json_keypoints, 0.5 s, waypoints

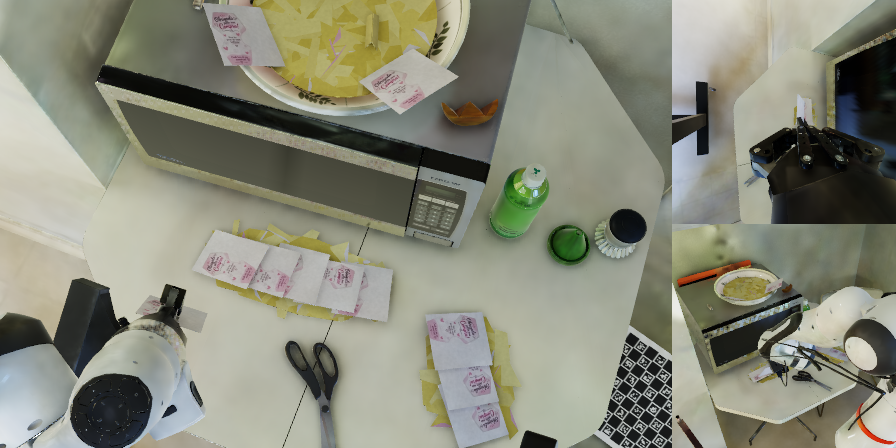R 487 94 218, 38 25 -89, 92 3 39, 2. Camera 372 -212 1218, 31 14 -94, 38 -92 -2
{"arm": {"points": [441.9, 64.7, 325.3, 477.0, 94.1, 213.8, 497.1, 94.6, 222.4]}}

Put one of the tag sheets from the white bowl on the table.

{"arm": {"points": [438.7, 99.9, 233.4, 470.1, 104.4, 117.2, 488.9, 105.6, 124.1]}}
